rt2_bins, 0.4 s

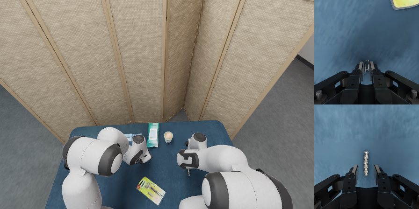R 296 -281 104, -6 1 -100, -12 -99 0, 30. L 376 60 20, 0 0 -100, -51 86 0, 12. Camera -69 -28 1145, 67 -4 -74, -8 -100 -1

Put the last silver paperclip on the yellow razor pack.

0 128 128 92 127 123 127 165 128 128 131 127 128 128 255
